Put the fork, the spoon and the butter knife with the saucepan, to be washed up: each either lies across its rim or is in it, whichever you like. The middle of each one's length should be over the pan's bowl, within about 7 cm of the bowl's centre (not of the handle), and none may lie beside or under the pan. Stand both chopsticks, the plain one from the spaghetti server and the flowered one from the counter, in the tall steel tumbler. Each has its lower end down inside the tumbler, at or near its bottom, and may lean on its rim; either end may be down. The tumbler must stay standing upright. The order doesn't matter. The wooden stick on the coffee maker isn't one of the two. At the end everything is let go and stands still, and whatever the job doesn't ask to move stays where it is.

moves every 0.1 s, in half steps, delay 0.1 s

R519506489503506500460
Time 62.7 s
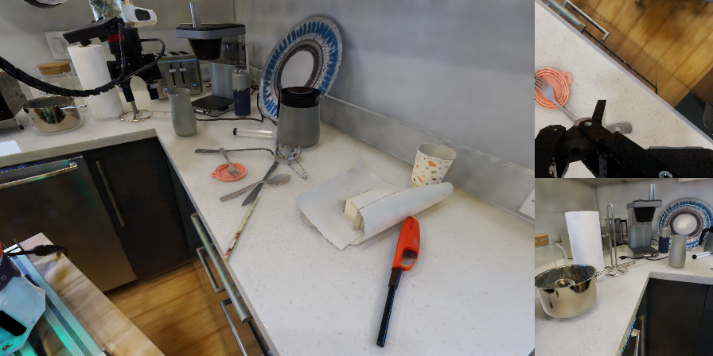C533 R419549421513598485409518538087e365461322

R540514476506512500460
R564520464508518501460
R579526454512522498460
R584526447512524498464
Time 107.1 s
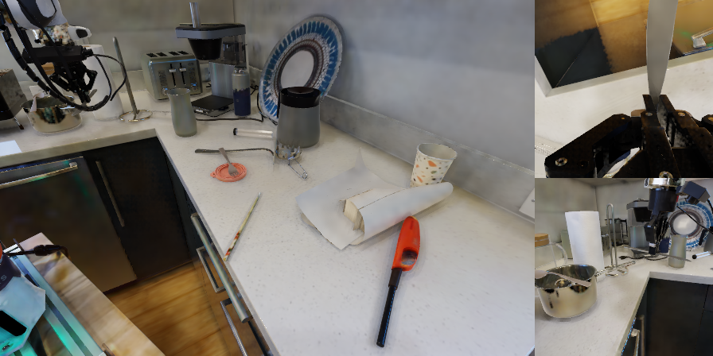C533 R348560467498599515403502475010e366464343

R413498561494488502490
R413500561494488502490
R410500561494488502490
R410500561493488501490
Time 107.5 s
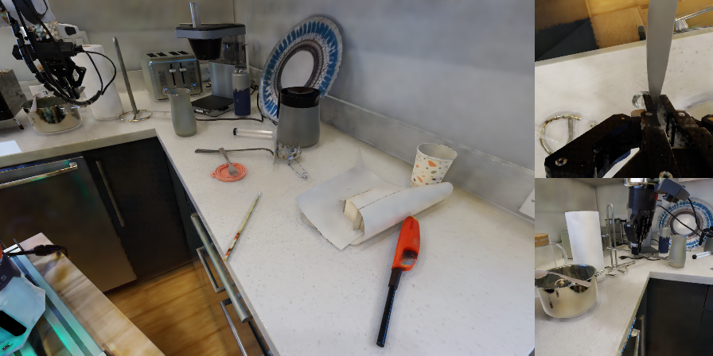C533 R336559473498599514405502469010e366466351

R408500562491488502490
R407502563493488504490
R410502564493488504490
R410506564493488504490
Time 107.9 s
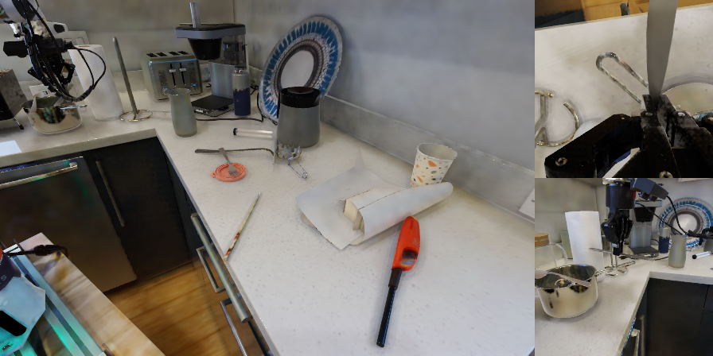C533 R323559480498599513407503463010e365471360

R407506563493488504490
R407506563493488504490
R407510563493488504490
R405512565493488504490
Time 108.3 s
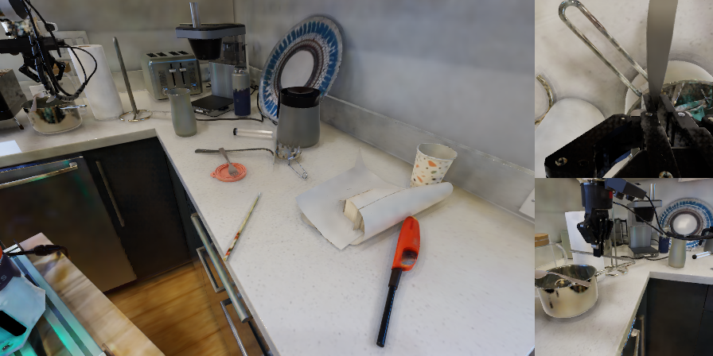C533 R310558486497599512410503457010e362477370

R410516564493490504490
R433514551493492504490
R442522546493494504490
R454524542494494502490
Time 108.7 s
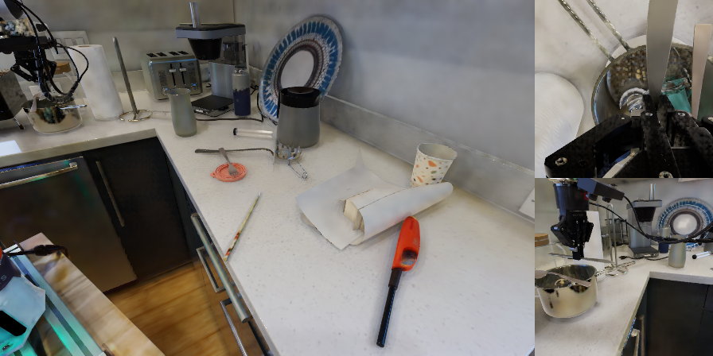C533 R298559493497599510412502452010e356487380

R459524538494494502490
R468530530495496504490
R480534522495496504490
R490536516
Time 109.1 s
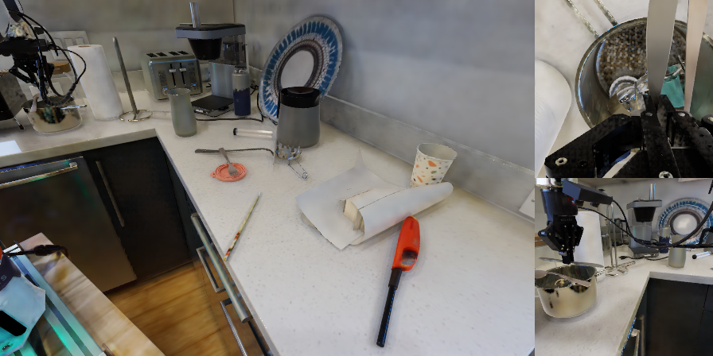C533 R293562496497600509413502451010e353492384

R496528514
R498524513
R496522511
R496524511
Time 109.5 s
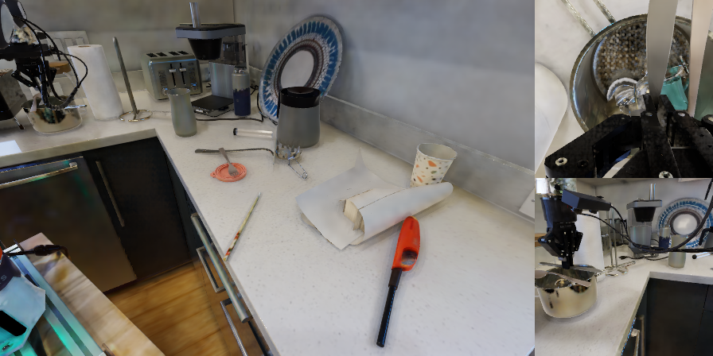C533 R292566497497600508413501451010e352495386

R496528511
R496528511
R495524512
R496518511
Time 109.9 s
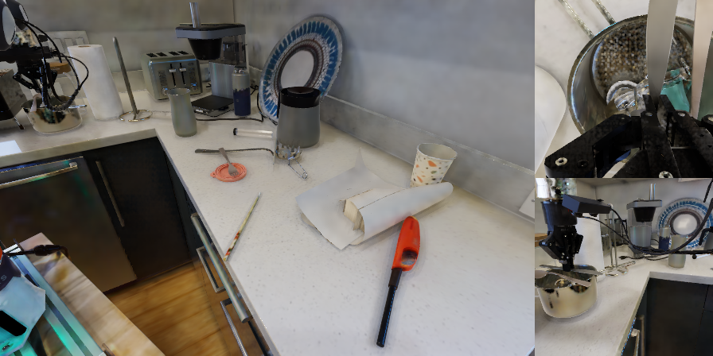C533 R292568497497600507413501451010e352495386

R496514511
R496512511
R496512511
R498512510
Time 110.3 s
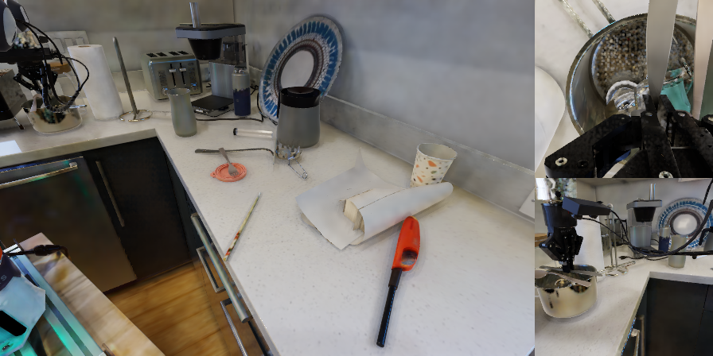C533 R292568497496600507413500451010e352496387

R498508507
R500504506
hold
R498496501
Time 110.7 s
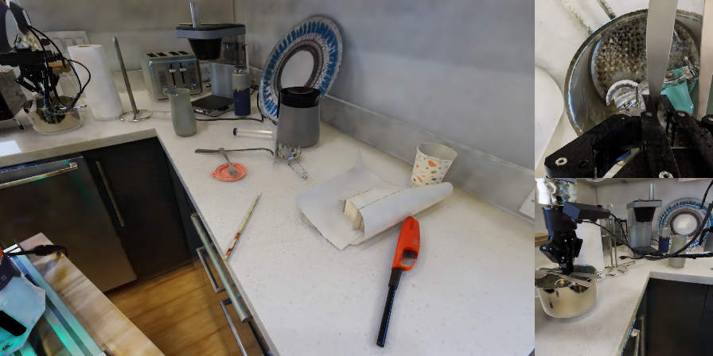C533 R292570498496600507413500450010e352496387

R500496500
hold
hold
hold
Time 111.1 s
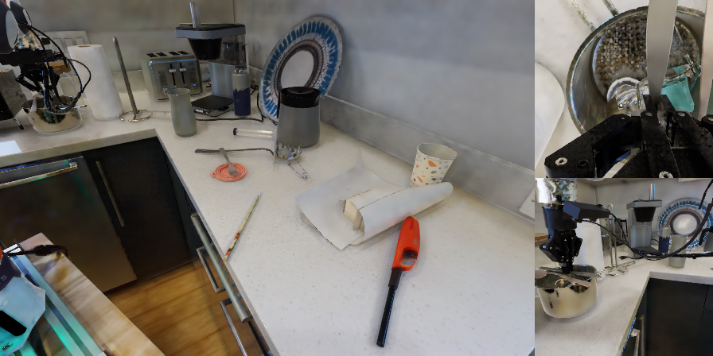C533 R292569498496600508414500449010e352497387

R499500496
R499500496
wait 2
R499500496497500500514
R499500496497500500513
R500500497499500498513
R500500497499500498505
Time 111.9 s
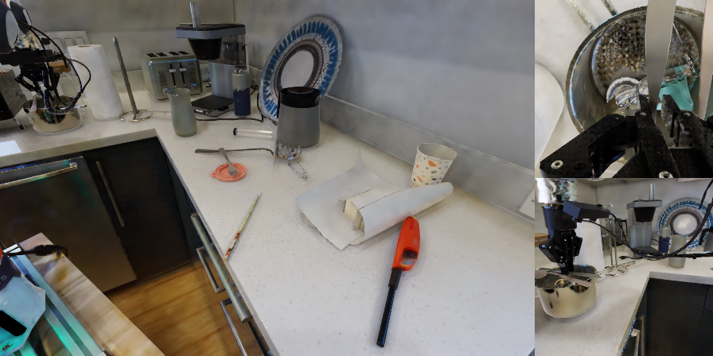C533 R292569498495600508414500450023e352497387

hold
hold
hold
hold
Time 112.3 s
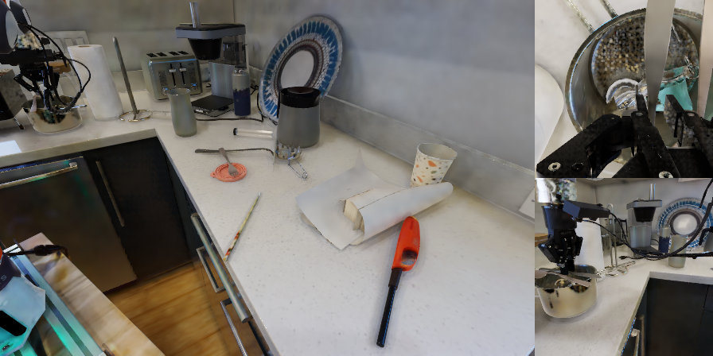C533 R292569498496600507414500450023e352497387

hold
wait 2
R501476502
R503452500
R520436493
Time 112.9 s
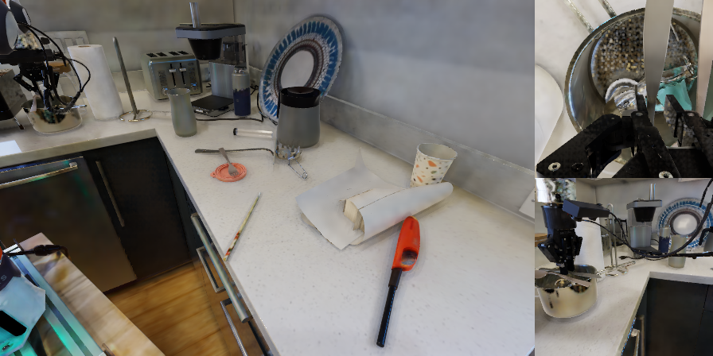C533 R292568498496600507414500450023e352497387

R537430484
R561440469501502502500
R580452458
R595468445
